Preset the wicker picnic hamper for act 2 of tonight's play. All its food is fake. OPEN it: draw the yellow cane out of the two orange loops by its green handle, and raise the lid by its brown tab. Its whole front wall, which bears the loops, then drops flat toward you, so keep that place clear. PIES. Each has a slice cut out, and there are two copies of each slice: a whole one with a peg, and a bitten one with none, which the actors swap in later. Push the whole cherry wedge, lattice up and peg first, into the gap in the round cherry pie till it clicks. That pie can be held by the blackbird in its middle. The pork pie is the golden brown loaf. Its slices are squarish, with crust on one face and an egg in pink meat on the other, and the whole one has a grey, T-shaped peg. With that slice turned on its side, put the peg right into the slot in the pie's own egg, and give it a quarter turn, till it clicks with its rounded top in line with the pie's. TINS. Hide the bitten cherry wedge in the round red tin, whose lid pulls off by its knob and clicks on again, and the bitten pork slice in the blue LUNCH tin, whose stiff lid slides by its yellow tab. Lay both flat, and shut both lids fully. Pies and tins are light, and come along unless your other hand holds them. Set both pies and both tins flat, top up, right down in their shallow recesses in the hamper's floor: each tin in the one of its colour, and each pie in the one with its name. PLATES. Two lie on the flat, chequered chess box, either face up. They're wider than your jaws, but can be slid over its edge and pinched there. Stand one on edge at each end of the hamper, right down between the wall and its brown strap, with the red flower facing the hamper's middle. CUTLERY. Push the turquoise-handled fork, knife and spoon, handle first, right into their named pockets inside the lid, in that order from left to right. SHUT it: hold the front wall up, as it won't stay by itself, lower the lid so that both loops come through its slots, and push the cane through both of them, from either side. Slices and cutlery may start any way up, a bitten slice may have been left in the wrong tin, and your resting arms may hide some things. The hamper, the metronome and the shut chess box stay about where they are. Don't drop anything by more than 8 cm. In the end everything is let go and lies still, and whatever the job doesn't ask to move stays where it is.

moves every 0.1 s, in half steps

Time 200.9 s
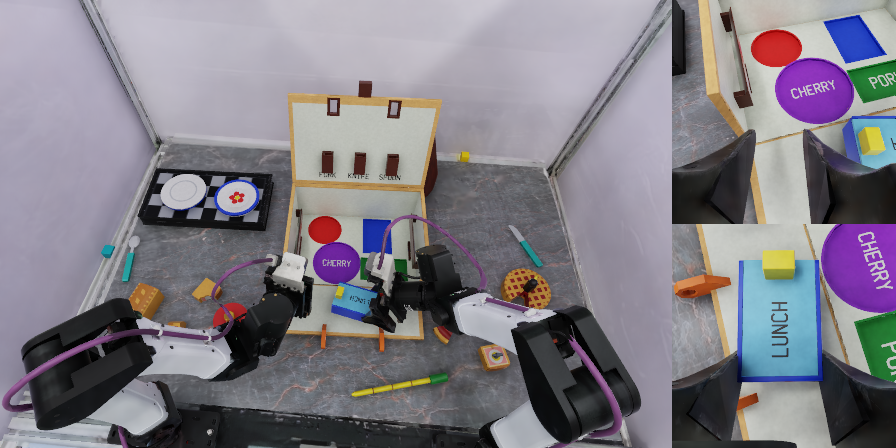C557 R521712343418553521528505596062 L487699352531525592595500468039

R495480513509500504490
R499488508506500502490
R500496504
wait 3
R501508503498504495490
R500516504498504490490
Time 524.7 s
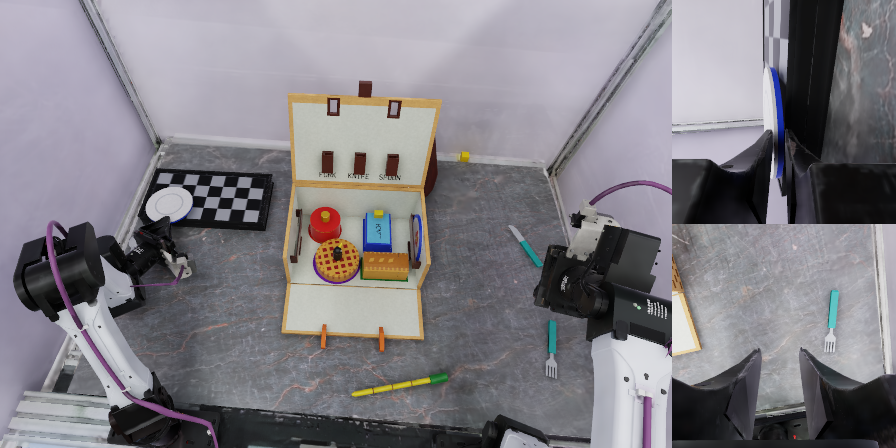C557 R598667330515578561597500476035 L405710395549521585501597476010

L502478496494500498491
L502466494493500497491
L503452493492498494491
L505440493492496494491
L523430486483492489492
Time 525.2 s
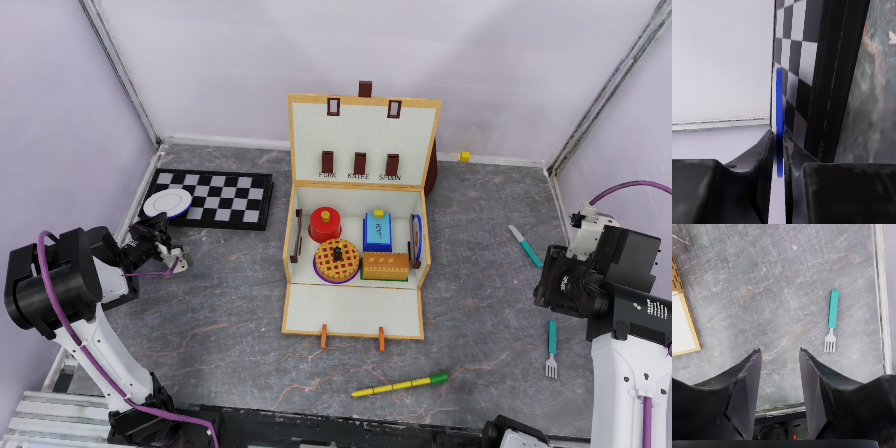C557 R598667330515578561597500476035 L405703394548525584505595469008

L543426479475488481493
L572414472471484477493
L586402471469482474493
L587402467468476472493
L584408465465474470493
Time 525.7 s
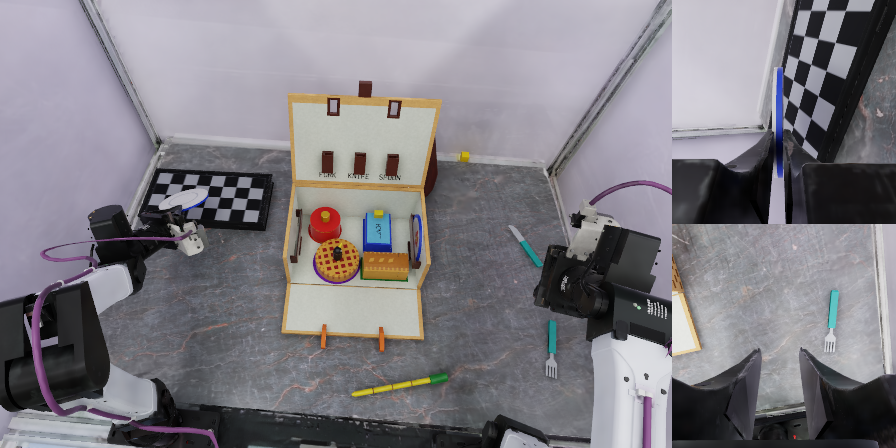C557 R598667330515578561597500476035 L422687387548536580521584450008

L579406472465468470493
L578394480468466472493
L578382485472464473493
L576380484475460472493
L574386483475458472493
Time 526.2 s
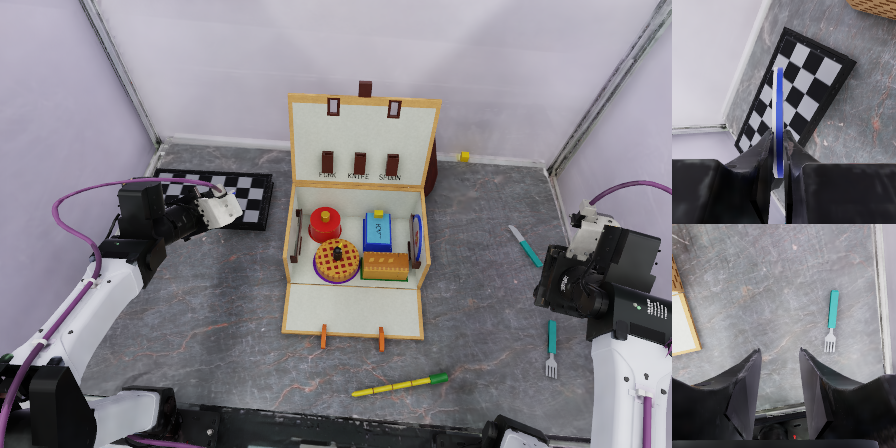C557 R598667330515578561597500476035 L440672380545548576538566436008

L574390483475456472493
L574394483477454471493
L573398487480452470493
L570416492482450471493
L566432497483450473493
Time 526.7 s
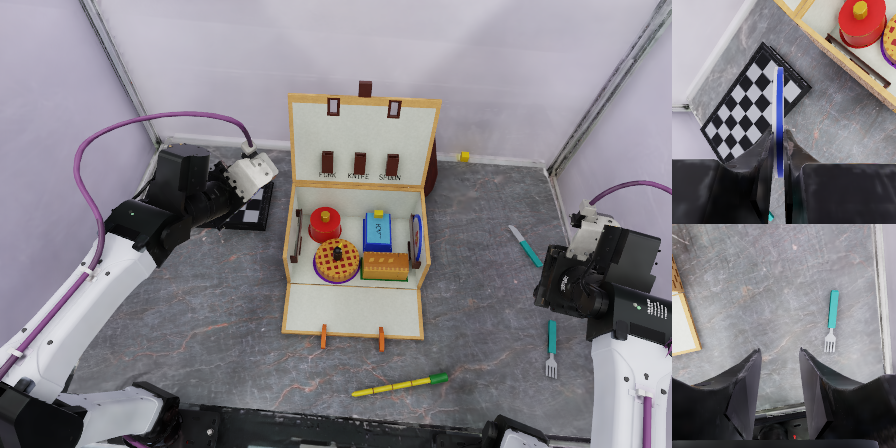C557 R598667330515578561597500476035 L460655372536560572561544434008

L548446505489458478493
L552444506495456476493
L560442507498454473493
L555442514504462476493
L563446515505458472493
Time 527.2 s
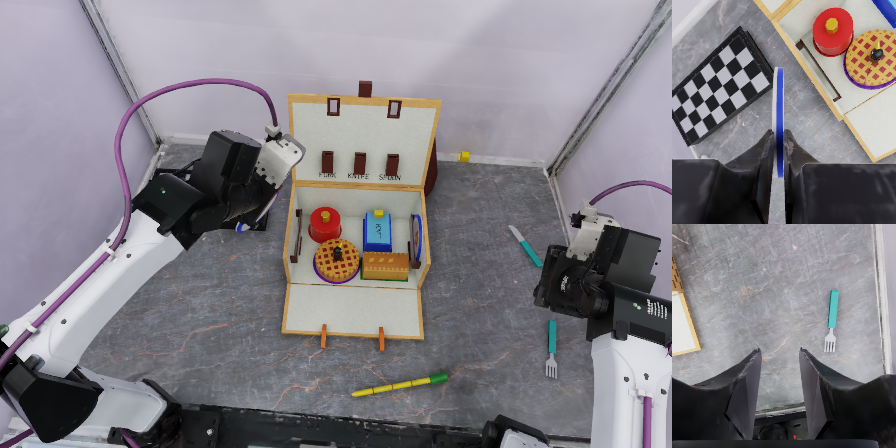C557 R598667330515578561597500476035 L471651367526567569576530442008

L564454513506452470493
L576462514510446465493
L590472512514444460493
L581492514518440458493
L576502521524438453493
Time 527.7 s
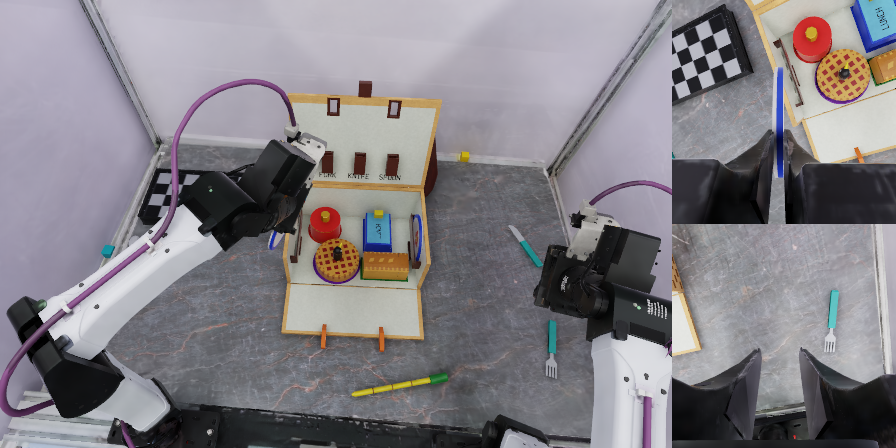C557 R598667330515578561597500476035 L483653362515568571591518464008

L564518522527444455493
L557538524528450458493
L549536527526458463493
L538530539520468467493
L531526552514474471493
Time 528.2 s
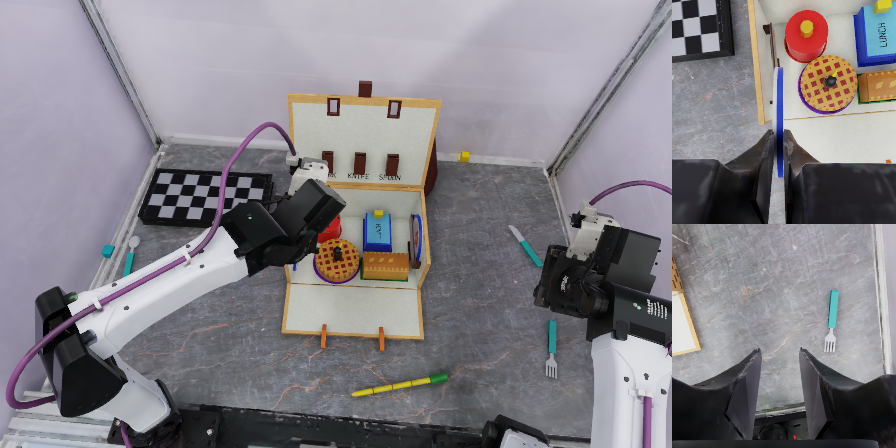C557 R598667330515578561597500476035 L488665359505566575599509486008

L517526570500484480493
L508526581488490488493
L502512598484492487493
L508490601486496486493
L516478576495502485493
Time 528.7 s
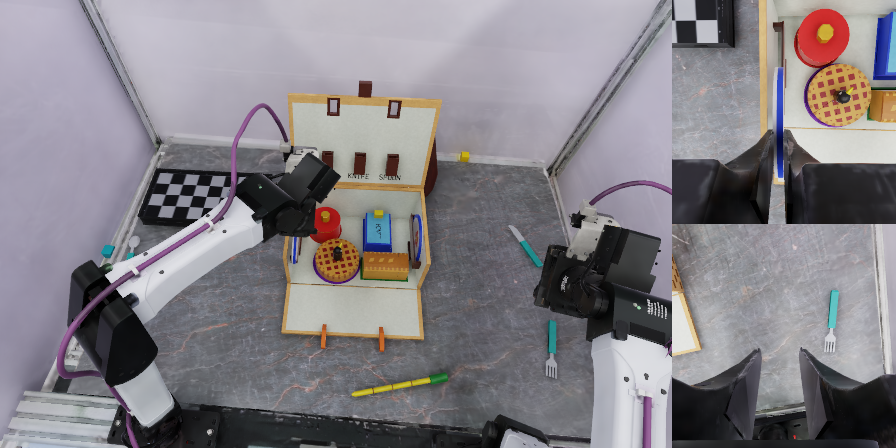C557 R598667330515578561597500476035 L485672370499576565600505495008

L514482566498504488493
L510488558499506491493
L509488567501504492493
L509486562506504492493
L509486556508504492493
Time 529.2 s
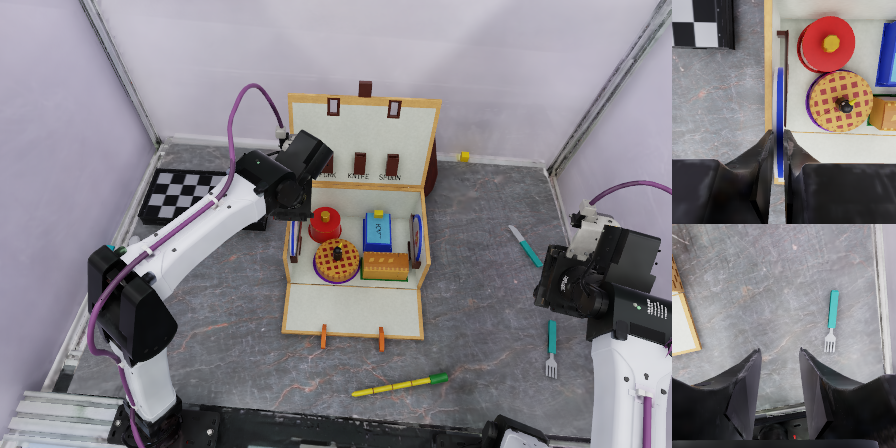C557 R598667330515578561597500476035 L483673375500581558600503496008

L511484552509506493493
L511482557512506492493
L510482560512504492493
L511484557512504492493
L511482557511504494493
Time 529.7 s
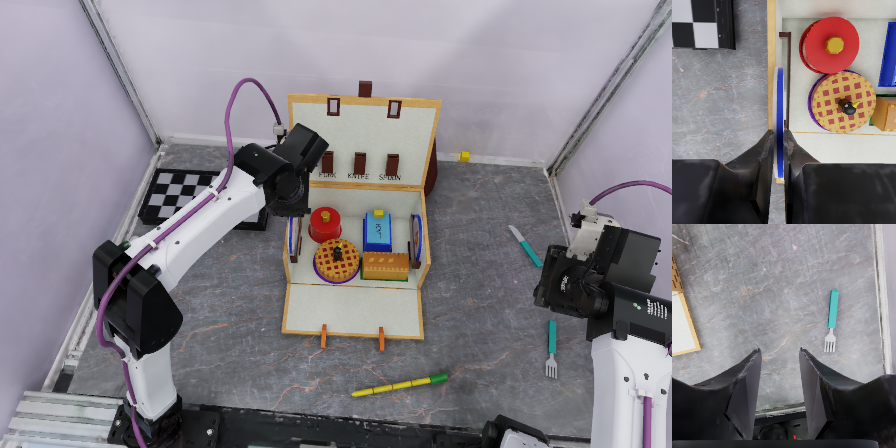C557 R598667330515578561597500476035 L482674378500584555600503495008

L509484556511504494493
L507484557511504494493
L506484552513504495493
L508482549515504495493
L509482545517504496493
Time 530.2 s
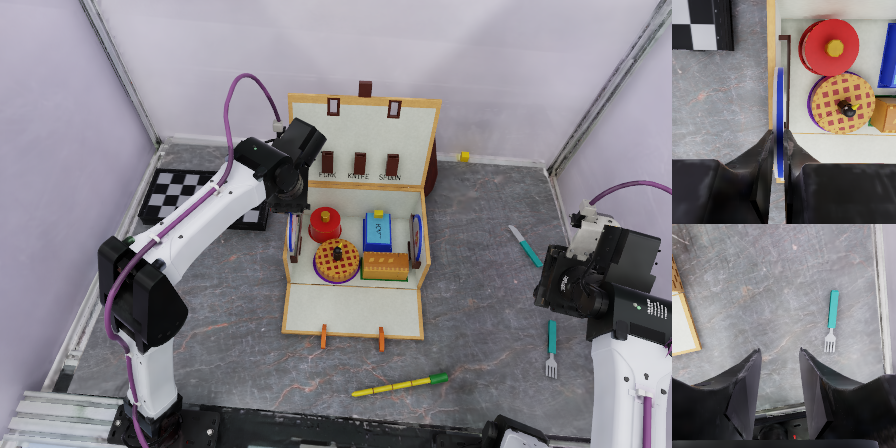C557 R598667330515578561597500476035 L482674379501585553600502495008

L509482545517504496493
L509482545517504496493
L509482545517504496493
L509482545517502496493
L509482541517500496493
L509484532515500495493
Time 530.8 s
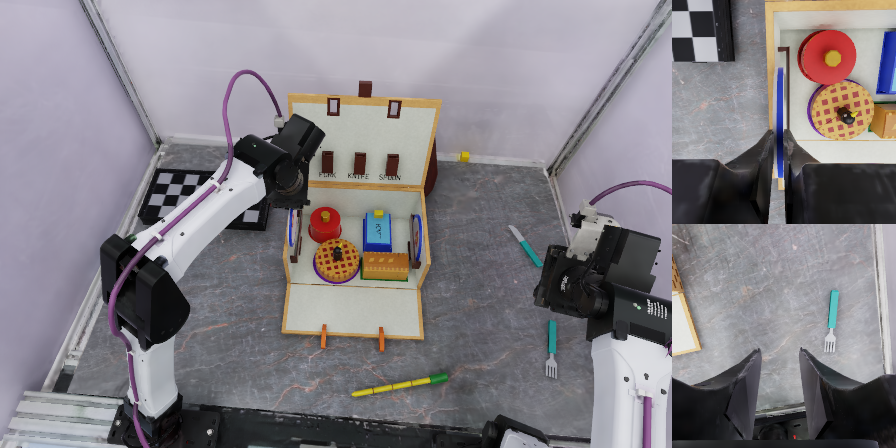C557 R598667330515578561597500476035 L482673383502583555600502493008

L508486523512498496493
L507490514508498497493
L507494505
L506496500
L505498498
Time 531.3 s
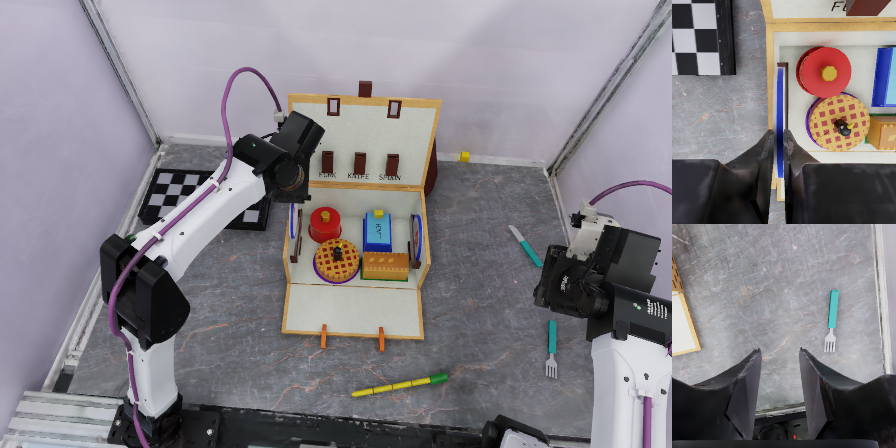C557 R598667330515578561597500476035 L483672385503581559600501494008

L503500497
L504502495
L502502494
L502502494
L500504496
L500502496
L500504496
L500504496
L499506497
L497508497
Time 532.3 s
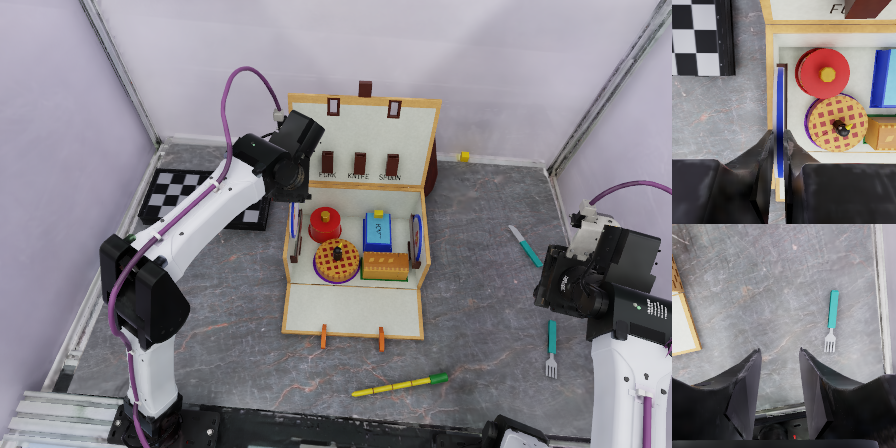C557 R598667330515578561597500476035 L483672385503580559600501494008

L497512497499500497493
L497516497
L499520497
L501518498
L503518499
L501524498
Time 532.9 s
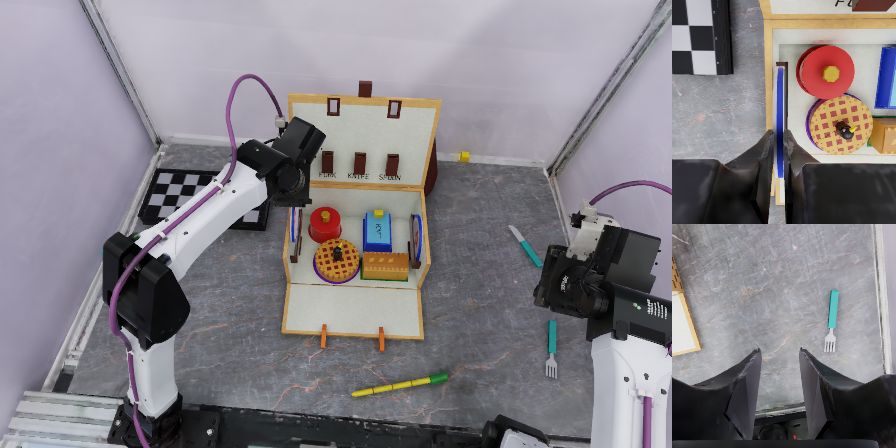C557 R598667330515578561597500476035 L483676385502581558600501494008

L499532497
L499530497
L501520498504502495493
L501510498505502493493
L500502500507502494493
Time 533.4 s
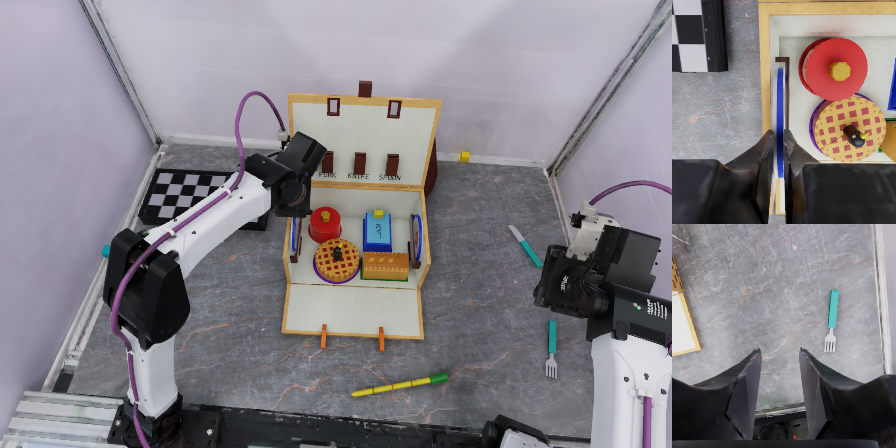C557 R598667330515578561597500476035 L483685385501582557600502494008

L499502497505502493493
L499498497504502495493
L499490497505502493493
L499490497505502493493
L497496497504502495493
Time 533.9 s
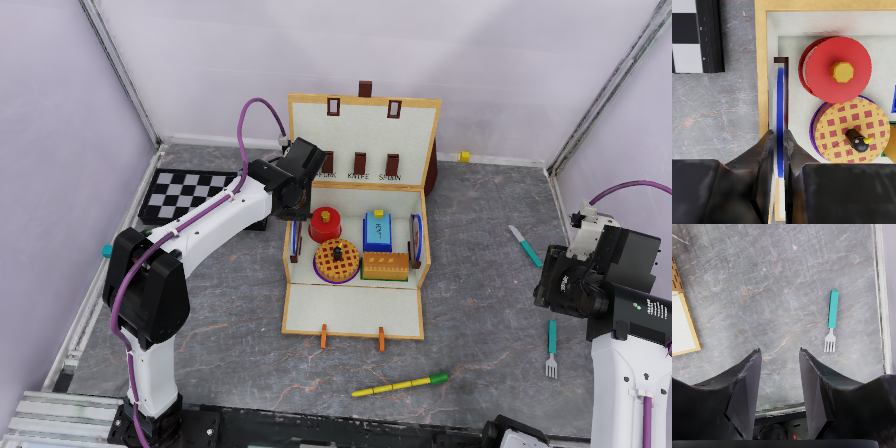C557 R598667330515578561597500476035 L483688385502582557600502494008

L497496497504502495493
L497492497504502495493
L497490497504502495493
L497490497504502495493
L497490497
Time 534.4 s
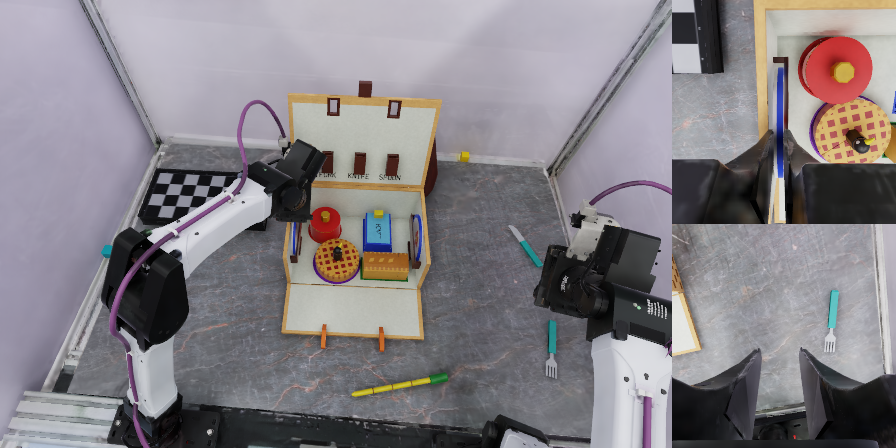C557 R598667330515578561597500476035 L483688385502582557600502494008

L497490497
L497490497
L497490497
L499490497
L497492497
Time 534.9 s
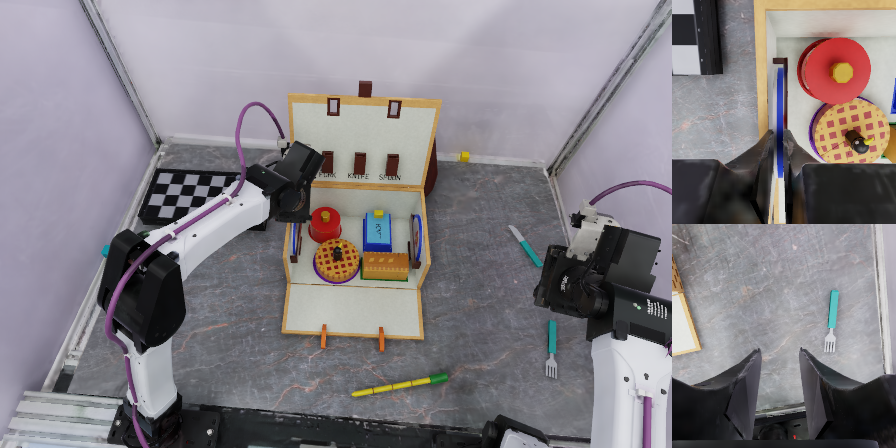C557 R598667330515578561597500476035 L483688385503581559600501494008

L497492497
L496492498
L496492498
L496492498
L496492498
L496492498
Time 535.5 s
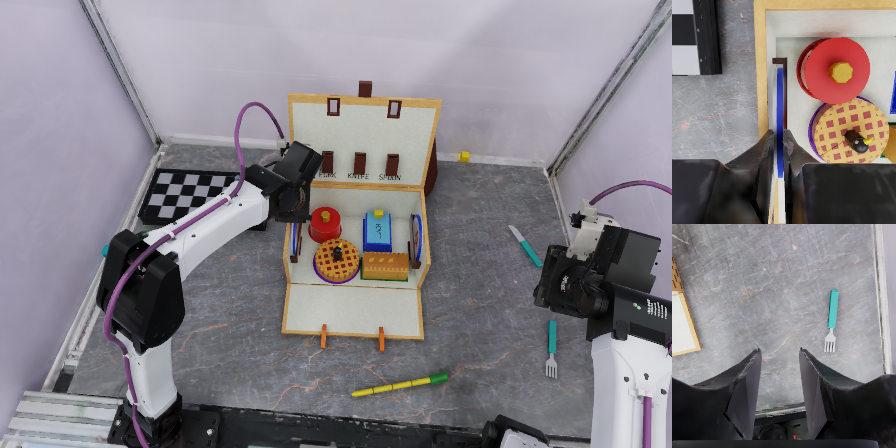C557 R598667330515578561597500476035 L483688385504581559600500493008

L498492499
L497492497500500500514
L497494497499500502508
L499480497499500502506
L501480503
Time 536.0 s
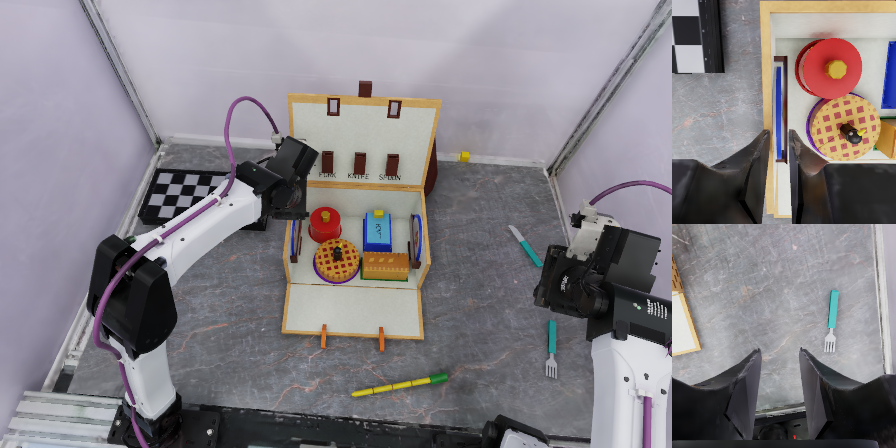C557 R598667330515578561597500476035 L482683384506580560600497493015

L507478505496500505500
L508470508496500505500
L507490505495500507500
L506512502492500508500
L506534500492500510500
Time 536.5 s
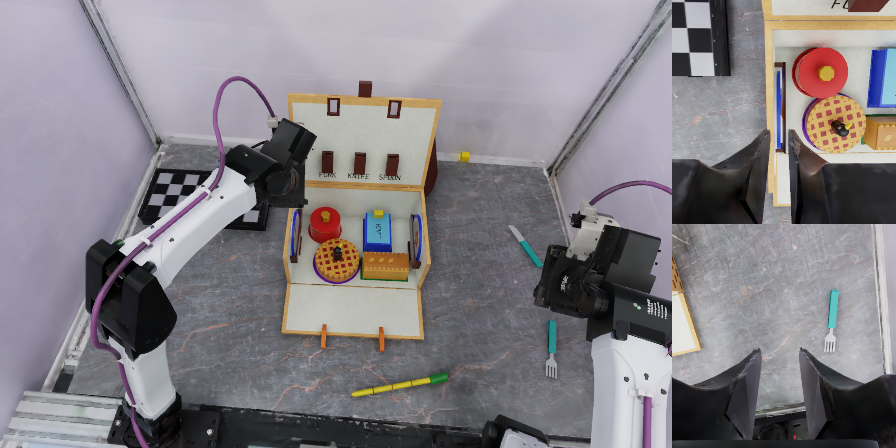C557 R598667330515578561597500476035 L482674384507579561600496493015

L507538503492500510500
L510536506494500508500
L511534509495500507500
L511534509495500507500
L510534508495500507500
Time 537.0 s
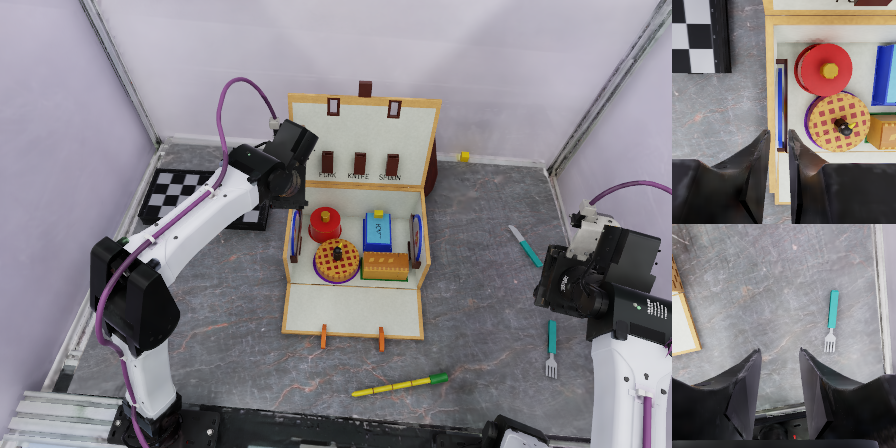C557 R598667330515578561597500476035 L482675384506580559600498494015

L504524506
L503510503
L502496501
L504492500
L504494500
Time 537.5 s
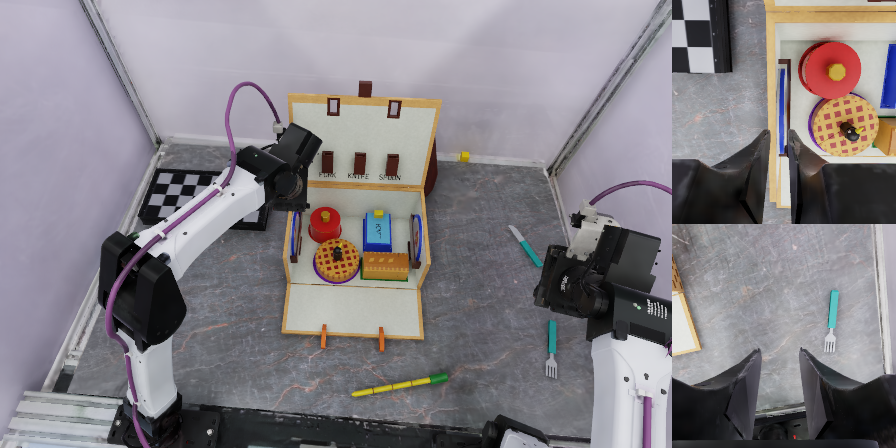C557 R598667330515578561597500476035 L482679385503582558600500494015

L504494500
L503494499
L503496499
L500496500
L500496500
hold
L500496500
R511506526496490500505 L500496500
R523510553489482500505 L500496500
R527510565487478499500 L500496500
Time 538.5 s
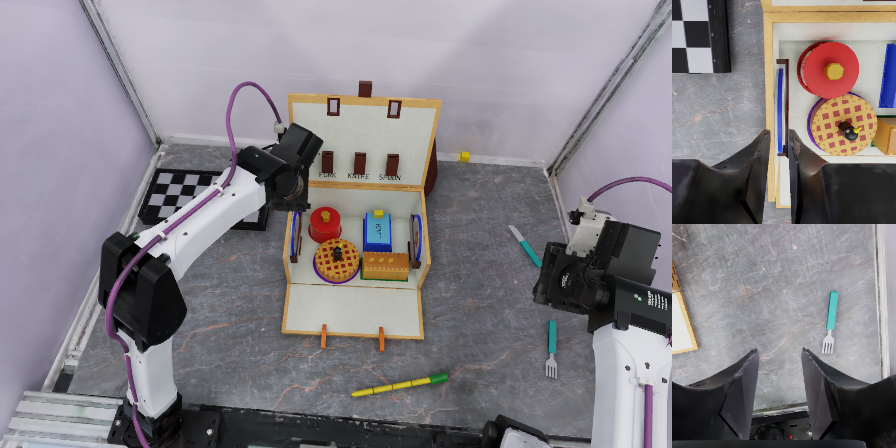C557 R600668333513581558598500479039 L482679385503582558600500494015

R532510580488474497500
R532510580491470496500
R535502584493468495500
R527496565498474495500
R523510564495474496500
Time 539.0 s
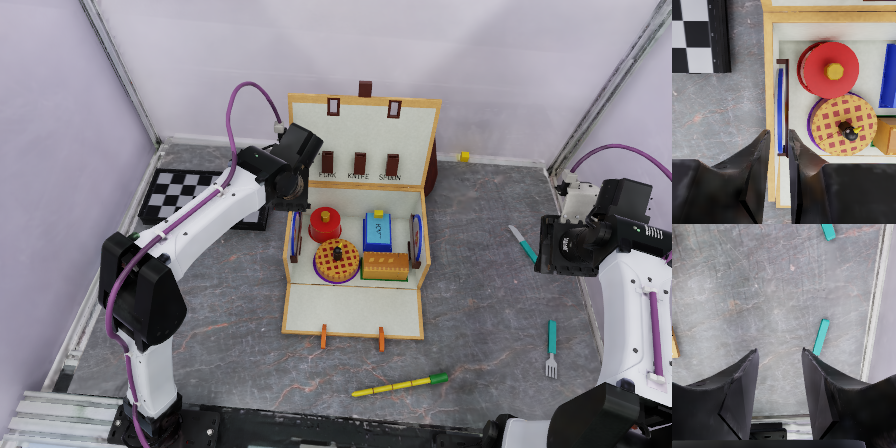C557 R606674347505587549600498493039 L482679385503582558600500494015

R524518562494474498500
R531522576492474499500
R524520557494480500500
R522526552491480501500
R521526550491478501500
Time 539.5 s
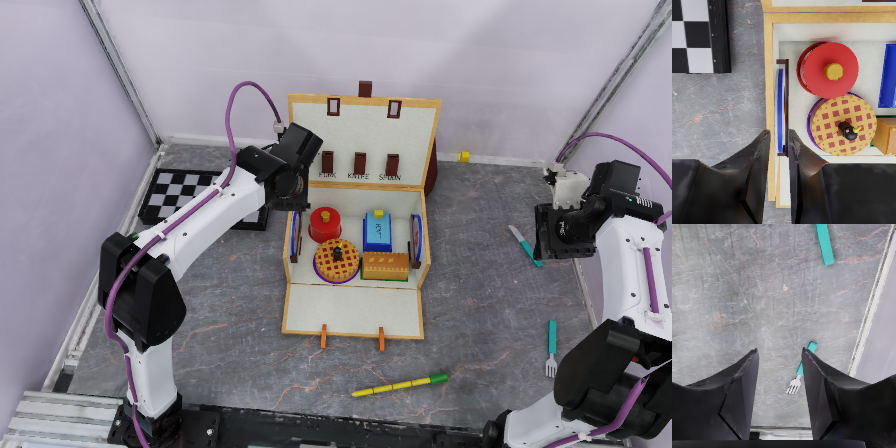C557 R610680357501590543600497504039 L482679385503581558600500494015

R527532565491476501500
R518530544490480502500
R515540537488480504500
R514538538486480503500
R521544554486478503500
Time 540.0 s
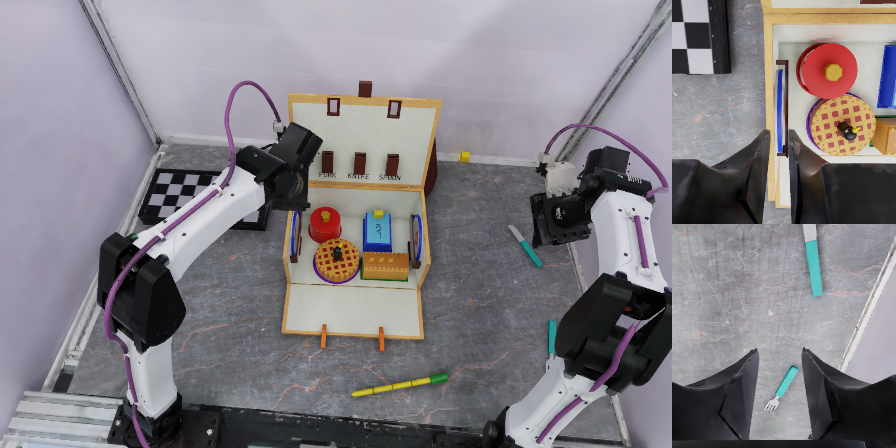C557 R616688370497593538599497516039 L482678385504581558600500494015

R513538538488482504500
R507546529485482505500
R506544528485480505500
R512544544488480504500
R515560547486480503500
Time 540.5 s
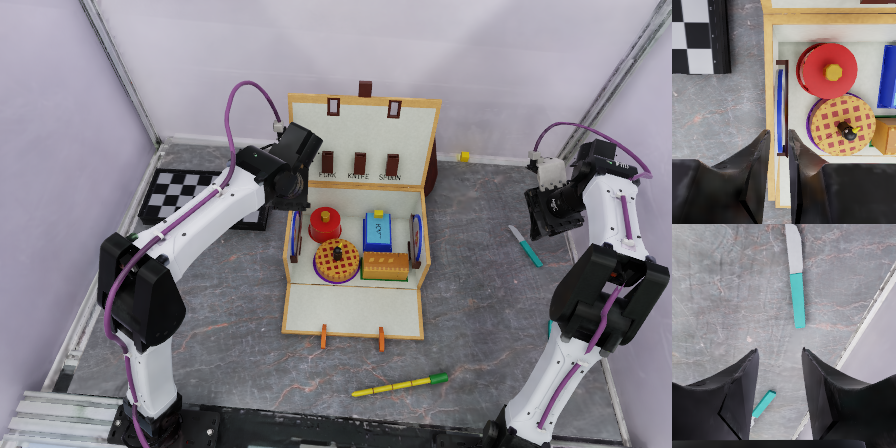C557 R621698380494595531597498525039 L482678385504581558600500494015

R510564539485482505500
R506548528487484505500
R502536522490486504500
R499526517490488502500
R496524514492488503500
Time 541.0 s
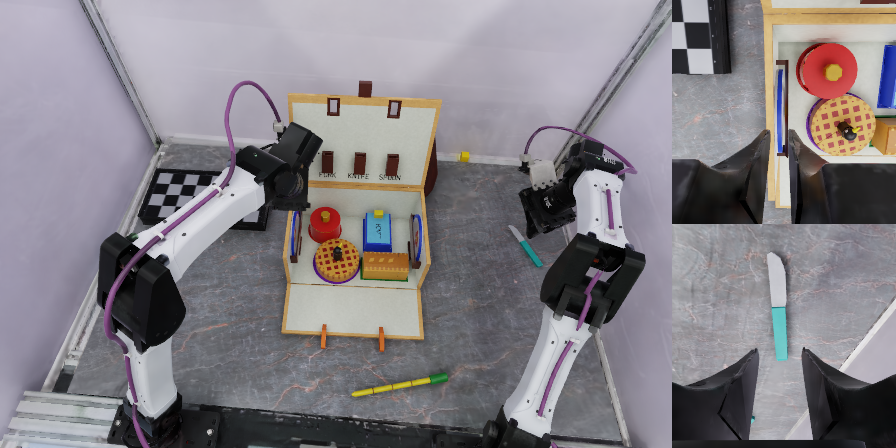C557 R625707387492596526595499531039 L482678385504581558600500494015

R493518506492490503500
R488522497491492505500
R487518495492494503500
R488518497494494504500
R490518498494494504500
